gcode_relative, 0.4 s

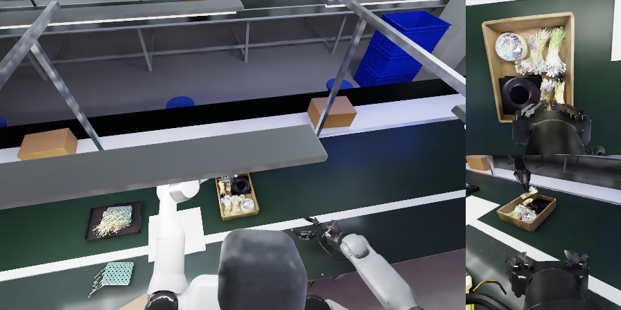R 407 -295 141, 55 54 -64, 70 -71 1, 87. L 662 70 90, 15 -6 -99, -17 98 -8, 7. Camera -71 15 1257, 63 2 -78, 4 -100 1

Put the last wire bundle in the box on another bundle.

T1 G91 G1 X0.0 Y0.0 Z0.0 A0.0 B0.0 C0.0 S87.4
T2 G91 G1 X-1.1 Y0.9 Z-20.1 A-0.3 B0.2 C0.5 S0.0
